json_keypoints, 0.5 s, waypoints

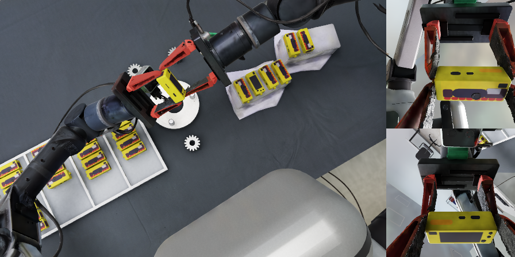R 392 -73 334, 6 95 -30, -75 -16 -65, 60. L 387 -48 333, -32 -76 57, 75 16 64, 60. Camera 217 8 919, 15 -10 -98, -55 -84 0
{"right": {"points": [384.8, -187.5, 369.7, 421.9, -67.0, 359.5, 362.2, -79.5, 307.8]}, "left": {"points": [425.4, 42.6, 264.7, 417.1, -41.7, 358.7, 356.7, -54.6, 307.7]}}

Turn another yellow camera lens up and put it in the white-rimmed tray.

{"right": {"points": [384.8, -187.2, 370.3, 430.9, -64.3, 367.9, 351.7, -82.1, 298.9]}, "left": {"points": [425.6, 42.8, 264.2, 412.2, -42.8, 353.7, 361.6, -53.4, 310.8]}}
